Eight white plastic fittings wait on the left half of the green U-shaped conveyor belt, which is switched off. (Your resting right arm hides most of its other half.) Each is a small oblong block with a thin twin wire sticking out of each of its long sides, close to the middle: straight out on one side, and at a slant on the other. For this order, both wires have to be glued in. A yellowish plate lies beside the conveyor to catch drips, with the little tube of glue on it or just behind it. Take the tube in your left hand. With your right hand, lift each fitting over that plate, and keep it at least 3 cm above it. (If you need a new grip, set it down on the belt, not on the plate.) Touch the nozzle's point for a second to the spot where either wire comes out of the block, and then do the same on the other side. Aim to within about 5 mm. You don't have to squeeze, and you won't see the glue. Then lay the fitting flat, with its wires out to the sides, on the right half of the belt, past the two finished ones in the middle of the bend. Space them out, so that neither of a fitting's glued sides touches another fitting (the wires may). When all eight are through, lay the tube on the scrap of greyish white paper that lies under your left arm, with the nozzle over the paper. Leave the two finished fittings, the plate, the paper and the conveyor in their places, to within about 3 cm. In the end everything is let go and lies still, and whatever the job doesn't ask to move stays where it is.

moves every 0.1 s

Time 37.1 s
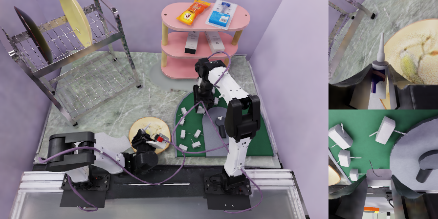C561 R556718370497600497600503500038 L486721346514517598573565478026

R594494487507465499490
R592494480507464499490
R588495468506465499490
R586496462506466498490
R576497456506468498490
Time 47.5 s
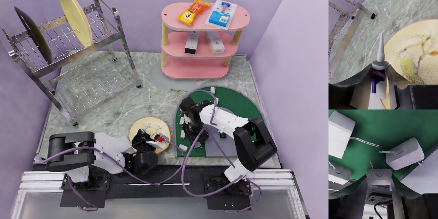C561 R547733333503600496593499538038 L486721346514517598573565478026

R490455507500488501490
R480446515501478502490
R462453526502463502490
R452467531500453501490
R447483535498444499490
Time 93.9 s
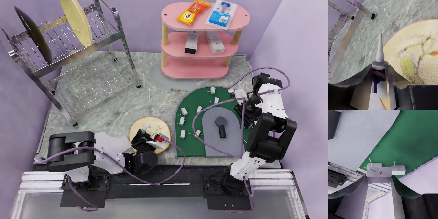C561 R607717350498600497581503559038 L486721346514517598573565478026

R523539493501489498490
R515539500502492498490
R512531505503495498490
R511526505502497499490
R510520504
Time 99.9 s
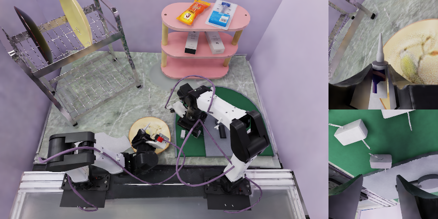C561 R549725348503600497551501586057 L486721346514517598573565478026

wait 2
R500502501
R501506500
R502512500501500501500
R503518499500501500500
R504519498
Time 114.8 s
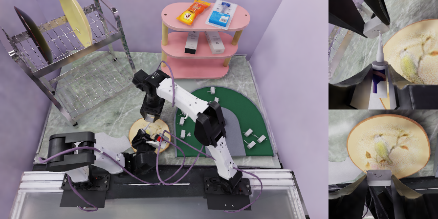C561 R492714357494600506596508472038 L486721346514517598573565478026

R499502497
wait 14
R503501504
R507501509
R516501520
R524501531
R542500543501497500490
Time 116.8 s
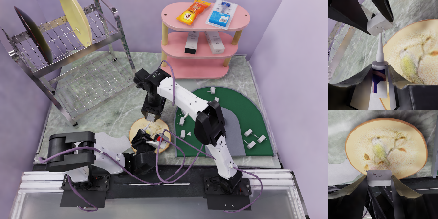C561 R495715360494600505596507472038 L486721346514517598573565478026

R556499551501495500490
R571499549501489500490
R579500545501484499490
R584501538501478498490
R587499533501474498490
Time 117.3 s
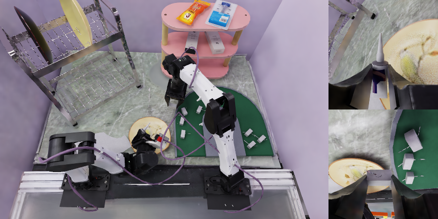C561 R523717378496600503597505478038 L486721346514517598573565478026

R589497525501470498490
R592496517501468498490
R594497509501466498490
R594493505501464498490
R593488501503463499490
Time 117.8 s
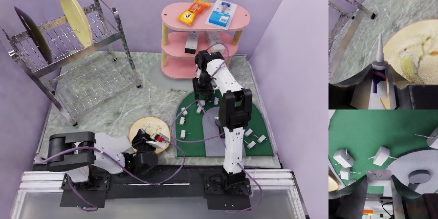C561 R558720384498600497600502507038 L486721346514517598573565478026

R593486497504462500490
R594488486504462499490
R593489482504462499490
R591491477505463499490
R589491475505464498490
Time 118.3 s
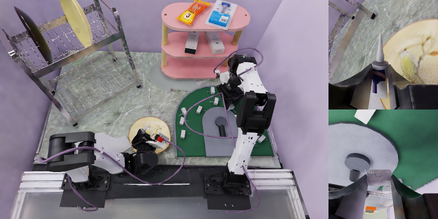C561 R593719376498600493591505541038 L486721346514517598573565478026

R582493470505467498490
R575493466505469497490
R566496467505472497490
R559498469505475497490
R547508478505480497490
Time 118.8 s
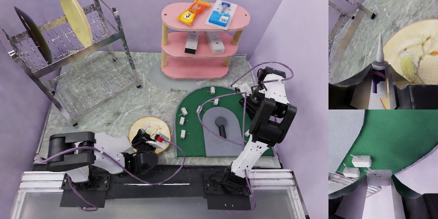C561 R618720361498600493577506563038 L486721346514517598573565478026

R536519485504485497490
R523523493504489497490
R515524500505492497490
R511517504505494497490
R510513504505496497490
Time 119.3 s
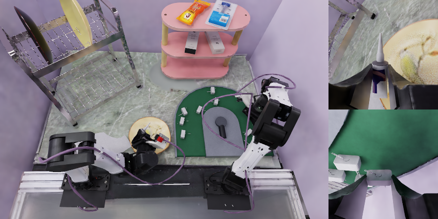C561 R623729358499600494571505570038 L486721346514517598573565478026

R509507503504497498490
R508505501503498498490
R507503499
R506502498
R506502496
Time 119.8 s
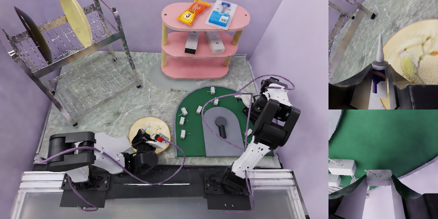C561 R624730359500600497571502571038 L486721346514517598573565478026

R506501496
R505500497
R505498498
R503497500
R501497500
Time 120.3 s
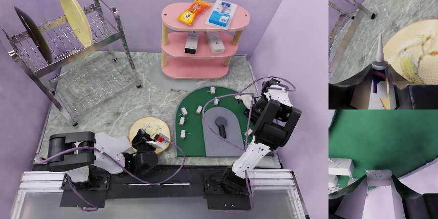C561 R625731358501600496570502572038 L486721346514517598573565478026

R500497500
R500497501
R500497501
R500498501
hold
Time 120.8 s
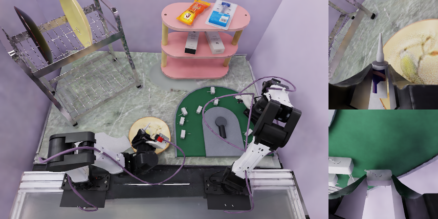C561 R626731358501600497570501572038 L486721346514517598573565478026

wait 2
R500502501
R500505501
R500508501
R499510500
R499510500
R499509500
R499507500
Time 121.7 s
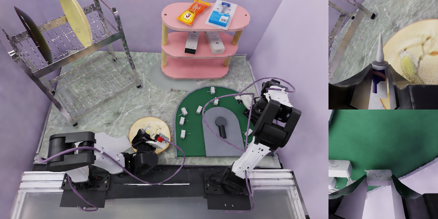C561 R626732359502600498570500572038 L486721346514517598573565478026

R499507500
R499507499498500501514
R499506499498500501511
R499506499498500501511
R499506499
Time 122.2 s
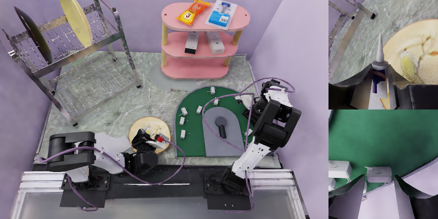C561 R626732359502600498570500572049 L486721346514517598573565478026

R499506499
R499506499
R499500499
R499492500
R498476501
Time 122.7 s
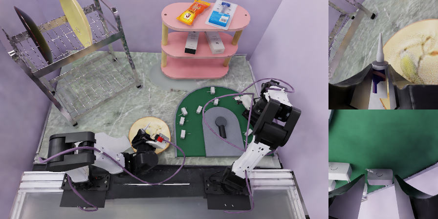C561 R625733358501600496570502572049 L486721346514517598573565478026

R498462502
R484452513501498500508
R468449521501496500508
R444461530500494500505
R427473535500493501500
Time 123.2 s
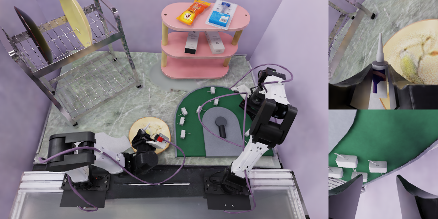C561 R617721367502600499564500577057 L486721346514517598573565478026

R418485532499493501500
R418494529498494501500
R417497523498495501500
R417496519499495501500
R417493512500496501500
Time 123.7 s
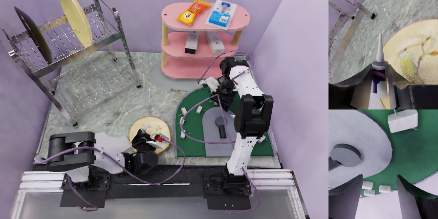C561 R584720380503600498550501586057 L486721346514517598573565478026

R419492506500496501500
R428496501500497501500
R436499498499497501500
R452507497
R463512499500501501500
